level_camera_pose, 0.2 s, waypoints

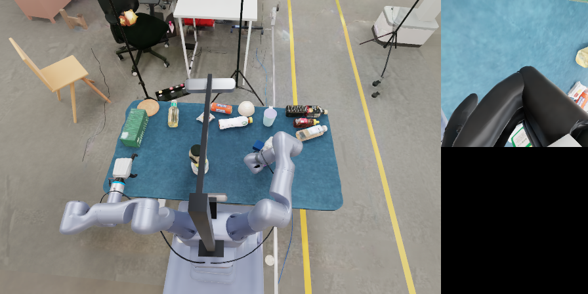R 262 1135 623, -29 94 18, 53 0 85, 60, tips -22 87 127, -37 137 142, -32 79 89, -45 82 71, -59 81 57. L -451 1100 513, 28 85 45, 5 -48 88, 91, tips -1 76 137, 13 155 144, 18 81 91, 33 83 75, 50 82 65. Camera 1274, 0 87 50, 100 0 0
R566784406471594518553500585060t500500500i500500500m500500500r500500500l500500500 L387775378528585545505452588091t500500500i500500500m500500500r500500500l500500500

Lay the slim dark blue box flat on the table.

R566784406471594518553500585016t501503497i500495500 L387775378528585545505452588097
